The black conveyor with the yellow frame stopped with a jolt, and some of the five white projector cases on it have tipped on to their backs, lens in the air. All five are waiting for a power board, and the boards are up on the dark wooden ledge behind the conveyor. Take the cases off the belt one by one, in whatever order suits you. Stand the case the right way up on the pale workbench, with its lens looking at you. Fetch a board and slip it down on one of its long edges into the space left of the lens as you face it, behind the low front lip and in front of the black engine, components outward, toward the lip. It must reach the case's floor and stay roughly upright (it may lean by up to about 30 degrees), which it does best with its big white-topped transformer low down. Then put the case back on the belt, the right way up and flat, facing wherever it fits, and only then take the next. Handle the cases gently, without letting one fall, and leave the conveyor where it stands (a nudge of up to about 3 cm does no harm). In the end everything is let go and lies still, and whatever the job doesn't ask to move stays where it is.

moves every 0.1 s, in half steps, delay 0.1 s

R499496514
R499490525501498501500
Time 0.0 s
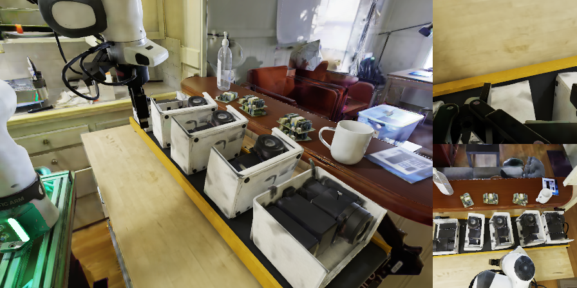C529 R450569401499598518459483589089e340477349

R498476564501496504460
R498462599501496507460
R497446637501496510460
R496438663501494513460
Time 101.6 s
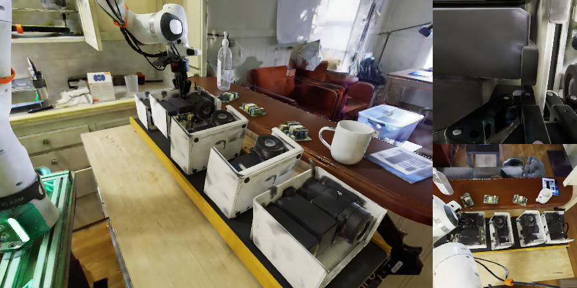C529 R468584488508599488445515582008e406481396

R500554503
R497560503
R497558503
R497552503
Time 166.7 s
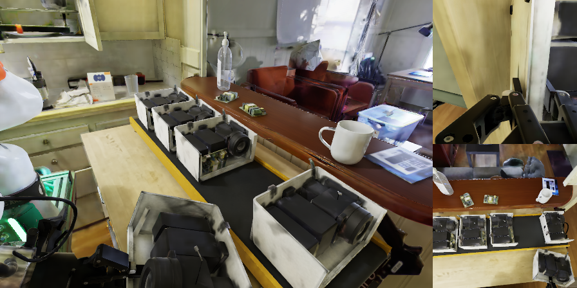C529 R471608315587540528539408511033e397474345

R478568488492498518500
R471586486490498522500
R470592487490496522500
R471592486490496522500
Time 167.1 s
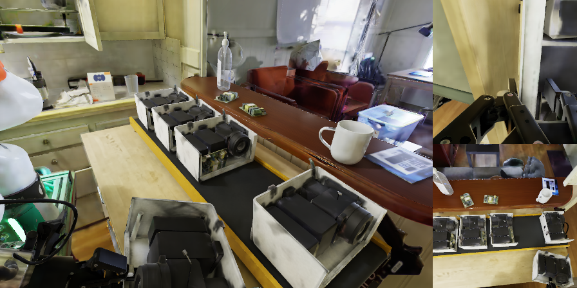C529 R469612314586544527542410512038e398474344

R474584486492496521500
R478576488492496518500
R485564489492496515500
R489556491492496512500
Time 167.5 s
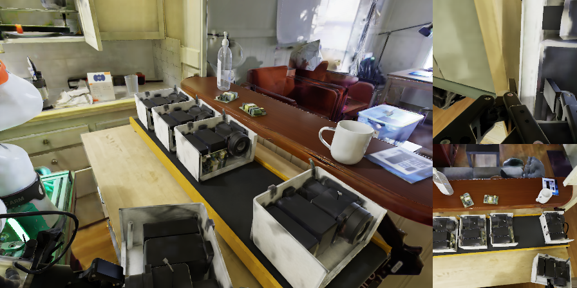C529 R466618313583549526547413513038e402476342

R493550493494496511500
R495544494494496511500
R495540494495496510500
R496538496495496510500
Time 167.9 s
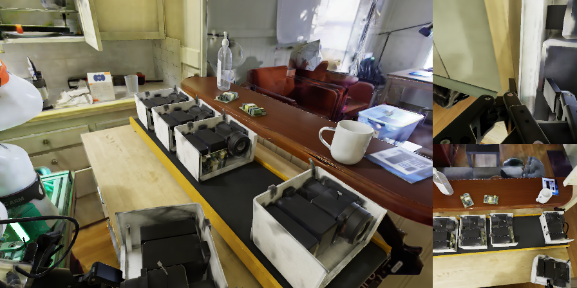C529 R465620313582550526548413514038e404477341

R496538496494496508500
R497534497495498507500
R499528499497498506500
R499516499
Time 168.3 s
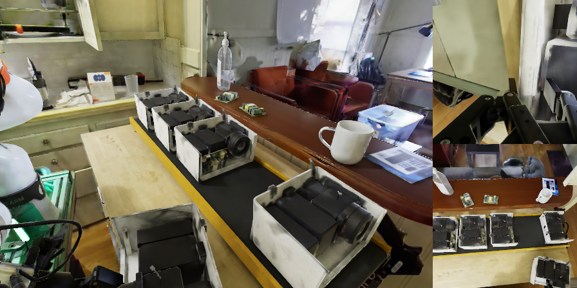C529 R465623312581553526550415516038e406478341

R499506499
hold
R496498501
R496498504
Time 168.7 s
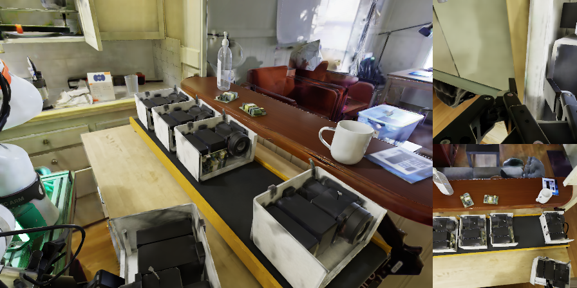C529 R465625312580554526551416517038e408480340

R497496503
R497496503
R497496503
R497496503
R497496503
R497496503
R499496501
R499494501
R500494500
R500494500
R500496500
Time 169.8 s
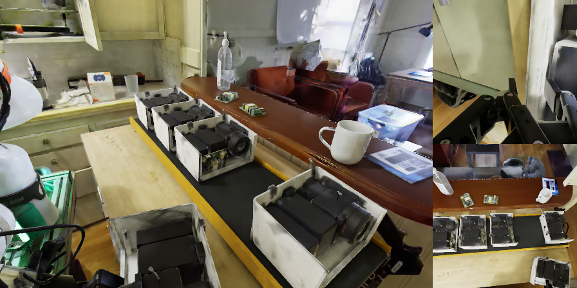C529 R465625312580554526552416517038e408480340

hold
hold
hold
hold
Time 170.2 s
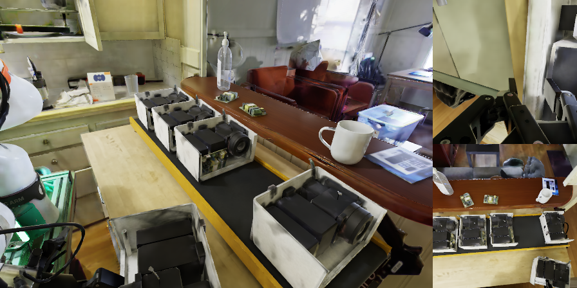C529 R465625313580554526551416517038e407479340

R490492495
R482484492
R464464490500498503500
R450444489
R449420503496488514500
R458400519495480524500
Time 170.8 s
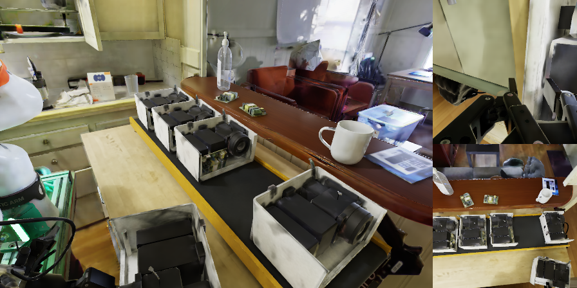C529 R460622311578556526553417519038e401476342

R479380546492466536500
R498364569489454545500
R514362590486446545521
R519368602486442545521
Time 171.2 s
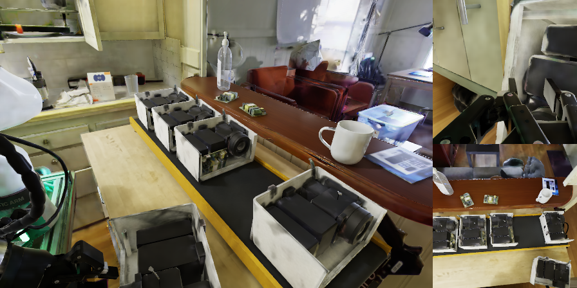C529 R455608316560571538562430534039e379469353

R522386614485440537519
R521404621487440530508
R526424633489438521500
R531436639491436514500
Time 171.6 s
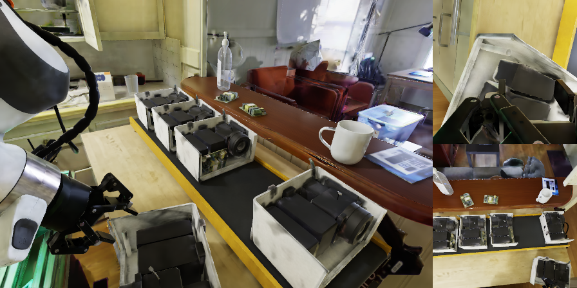C529 R460590332535582545557443560059e360469364

R540446652490434504500
R545454661489432497500
R548458667486432491500
R549460668488428487500
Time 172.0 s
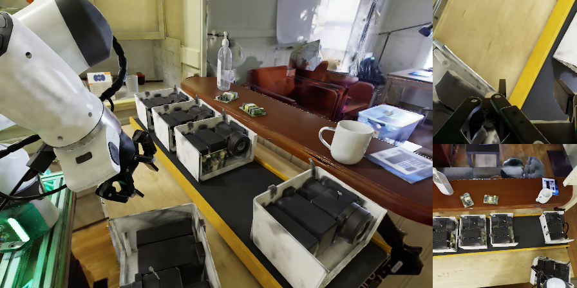C529 R467581354521585548533448579058e356470367

R552460668488428484500
R558460669490428482500
R563462669491430481500
R569466672494430481500
